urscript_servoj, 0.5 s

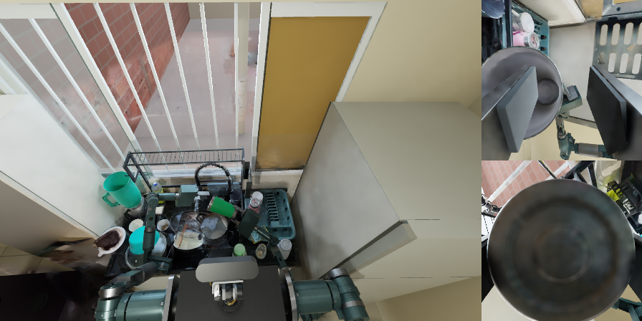R joints -103 92 73 -101 96 37 26, 457 -13 452, 60 79 11, -42 42 -80, 73. L joints -114 -93 102 -114 -56 90 -49, 517 137 555, 23 -88 -41, 3 -41 91, 34. Camera -73 -21 1544, 65 -4 -76, -6 -100 1
servoj([-1.8057, 1.6133, 1.2728, -1.7612, 1.6704, 0.6526, 0.4480]) # right
rq_move(23) # right
servoj([-1.9811, -1.6154, 1.7820, -1.9817, -0.9846, 1.5704, -0.8607]) # left
rq_move(145) # left

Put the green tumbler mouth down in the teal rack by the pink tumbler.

servoj([-1.7913, 1.5866, 1.2607, -1.7774, 1.6800, 0.6445, 0.4670]) # right
rq_move(155) # right
servoj([-1.9998, -1.6112, 1.7756, -1.9865, -0.9933, 1.5822, -0.8752]) # left
rq_move(143) # left
